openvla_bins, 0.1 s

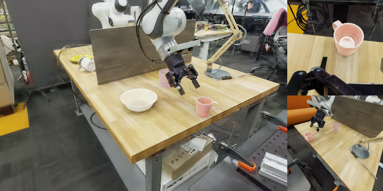R 193 -18 726, 45 88 -16, -79 31 -53, 87. Camera 421, -2 -88 -48

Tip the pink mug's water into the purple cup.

134 137 125 128 128 128 254
